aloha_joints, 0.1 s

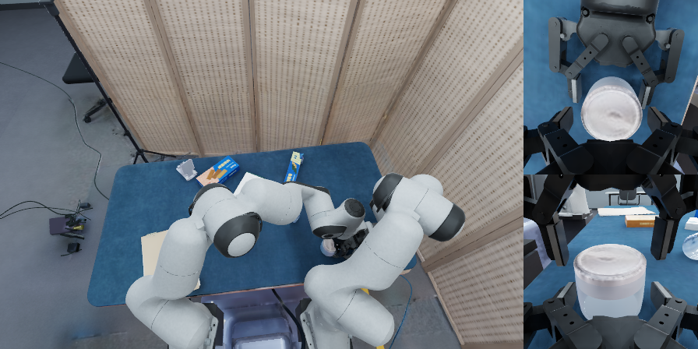R joints -41 40 -4 -129 37 95 140, 270 -324 24, -14 95 -26, 99 15 -2, 85. L joints -34 37 -32 -108 29 137 -51, 267 -319 69, 0 1 -100, -97 -23 0, 85. Camera -106 -13 1163, 56 -2 -83, -4 -100 -1
[-0.602, 0.646, -0.565, -1.887, 0.497, 2.387, -0.897, 1.00, -0.710, 0.696, -0.069, -2.259, 0.647, 1.657, 2.450, 1.00]

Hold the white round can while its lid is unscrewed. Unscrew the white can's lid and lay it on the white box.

[-0.602, 0.656, -0.563, -1.888, 0.500, 2.398, -0.898, 1.00, -0.704, 0.682, -0.072, -2.285, 0.654, 1.678, 2.434, 1.00]
